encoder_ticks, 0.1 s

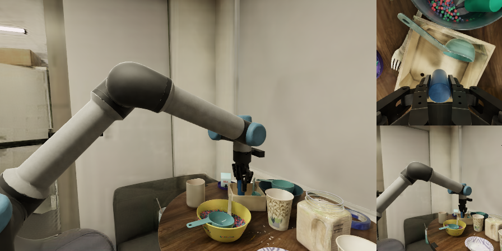R joints -179 -45 67 -112 -90 12, 761 140 77, -1 0 -100, -19 -98 0, 28. Camera 215 -453 406, 44 89 -8, 90 -44 -1
6,1534,2811,777,1022,2181,28

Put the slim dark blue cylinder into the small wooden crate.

7,1542,2819,762,1022,2182,0
